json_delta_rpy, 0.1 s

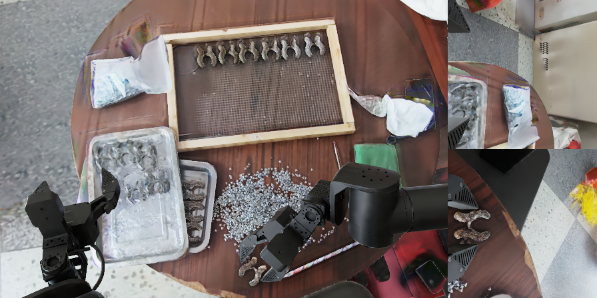R 188 -36 17, -24 50 -83, 90 44 0, 52. L 481 237 139, 81 -10 -58, -14 -99 -2, 108. Camera 165 46 1031, 27 -11 -96, -37 -93 0

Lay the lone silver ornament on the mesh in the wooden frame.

{"right": {"position": {"x": -0.3, "y": 0.4, "z": 0.4}, "grip": 0.23}}
